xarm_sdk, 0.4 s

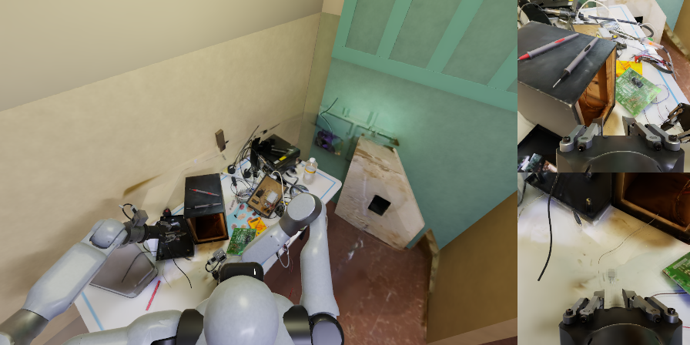R 320 140 45, 36 33 -87, 68 -73 0, 27. L 399 269 269, 41 -58 -71, -82 -58 0, 28. Camera -116 -17 1161, 69 -4 -72, -4 -100 2
right.set_servo_cartesian([319.6, 139.9, 44.9, 180.0, -29.5, 42.7])
right.set_gripper_position(258)
left.set_servo_cartesian([399.2, 269.0, 269.4, -180.0, -45.1, -54.8])
left.set_gripper_position(265)

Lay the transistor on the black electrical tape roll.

right.set_servo_cartesian([321.4, 142.6, 46.7, 180.2, -29.8, 42.3])
right.set_gripper_position(265)
left.set_servo_cartesian([399.1, 268.9, 269.2, -180.0, -45.1, -54.8])
left.set_gripper_position(269)
